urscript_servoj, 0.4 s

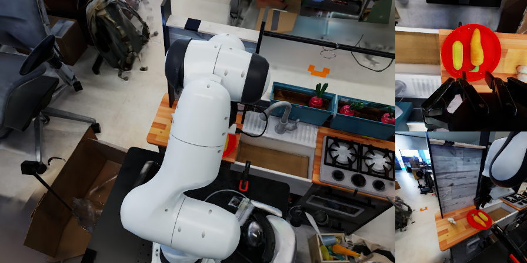R joints 0 42 2 -127 -11 176 6, 534 40 115, 11 2 -99, -10 99 1, 45. Camera -185 -96 1265, 50 15 -85, 29 -96 0
servoj([0.0032, 0.7398, 0.0321, -2.2185, -0.1958, 3.0724, 0.1114])
rq_move(125)

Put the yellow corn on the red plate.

servoj([0.0822, 0.6227, 0.0693, -2.1349, -0.1459, 2.7562, 0.1857])
rq_move(127)
